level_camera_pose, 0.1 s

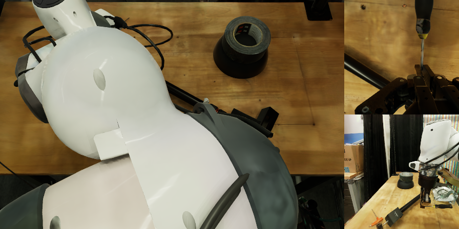R -169 721 424, 9 99 8, -99 10 -7, 4. Camera 817, 0 91 41, 100 0 0
R458680356509599508401510493004

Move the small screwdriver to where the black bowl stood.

R441686368510599512401511496000
